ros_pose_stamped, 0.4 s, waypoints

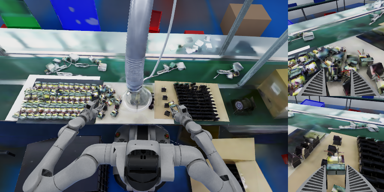R 466 -238 84, 81 25 -53, 33 -94 7, 42. L 480 335 91, 82 -24 -52, -37 -92 -15, 55. Camera -191 9 1245, 54 -1 -84, 1 -100 2
right_pose: {position: {x: 0.4659, y: -0.2377, z: 0.0840}, orientation: {x: -0.861, y: -0.163, z: -0.479, w: 0.051}}
right_gripper: {position: 0.0423}
left_pose: {position: {x: 0.4800, y: 0.3353, z: 0.0910}, orientation: {x: 0.849, y: -0.201, z: 0.488, w: 0.027}}
left_gripper: {position: 0.0551}

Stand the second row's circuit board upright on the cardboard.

right_pose: {position: {x: 0.4823, y: -0.2518, z: 0.0854}, orientation: {x: -0.895, y: -0.052, z: -0.444, w: 0.017}}
right_gripper: {position: 0.0363}
left_pose: {position: {x: 0.5124, y: 0.3832, z: 0.0819}, orientation: {x: 0.891, y: -0.100, z: 0.442, w: 0.012}}
left_gripper: {position: 0.0547}
